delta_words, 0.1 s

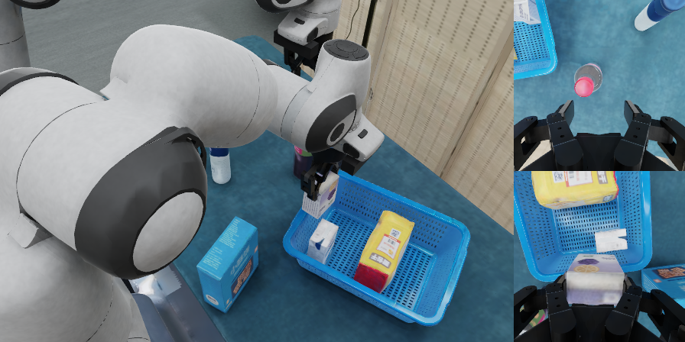R 136 725 562, 1 100 0, -66 0 -76, 59. L 119 657 797, 0 100 -1, -76 0 65, 62. Camera 947, 0 77 64, 100 0 0

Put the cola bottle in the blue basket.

R right 22 up 2 near 15 ccw 4 close 40 L right 0 open 1
